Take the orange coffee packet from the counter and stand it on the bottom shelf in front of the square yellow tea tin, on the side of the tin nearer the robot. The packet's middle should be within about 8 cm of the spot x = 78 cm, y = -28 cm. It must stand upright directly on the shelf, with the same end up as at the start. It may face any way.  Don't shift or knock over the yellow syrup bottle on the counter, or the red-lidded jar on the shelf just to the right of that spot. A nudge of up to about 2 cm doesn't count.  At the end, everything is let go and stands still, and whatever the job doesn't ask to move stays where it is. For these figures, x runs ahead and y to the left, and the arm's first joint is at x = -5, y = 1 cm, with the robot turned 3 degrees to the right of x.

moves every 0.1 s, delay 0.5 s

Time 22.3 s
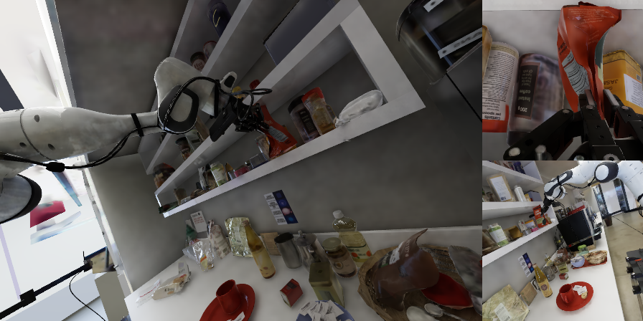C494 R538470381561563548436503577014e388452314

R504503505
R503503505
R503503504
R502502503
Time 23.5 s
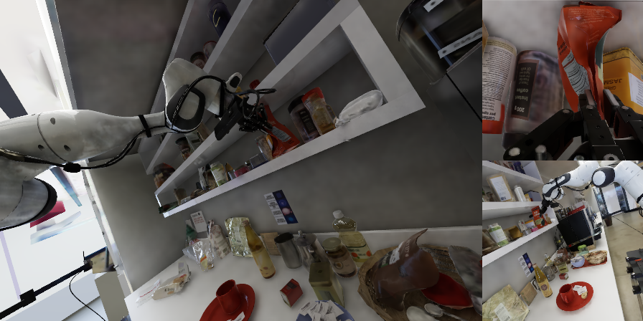C494 R541470383560564547436504576014e392456316

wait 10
R498500500501500501521
R498500500501500501521
R499500500500500501521
R499500499500500500513
hold
hold
hold
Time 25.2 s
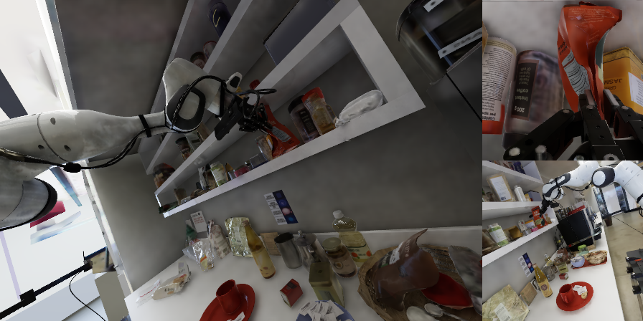C494 R541470383560564547436504576021e392456316

hold
hold
hold
hold
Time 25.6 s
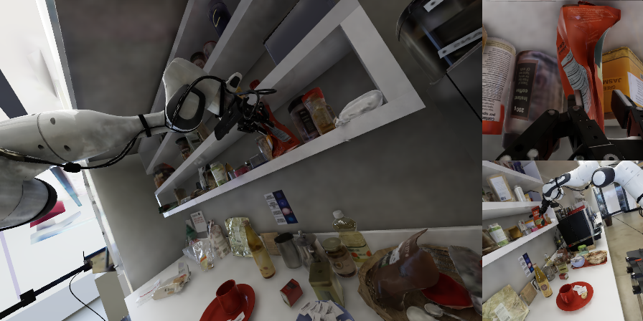C494 R541470383560564548436503577035e392456316

hold
R492499494500500500526
R484498489500500500526
R472497481500500500540
R466496477500500499540
R463496476500499498532
R466498479500499498523
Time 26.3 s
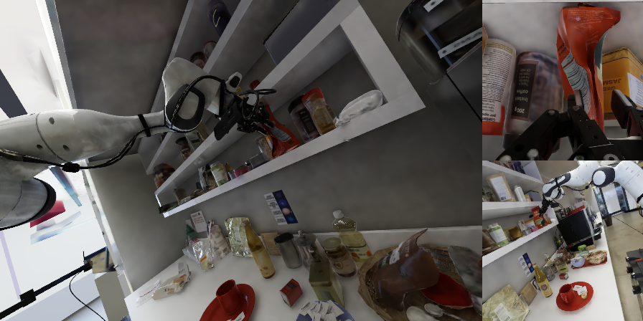C494 R541470382560565547436503577037e391455315

R470500483500499498514
R476501486499499498505
R481500490
R486499493500499497500
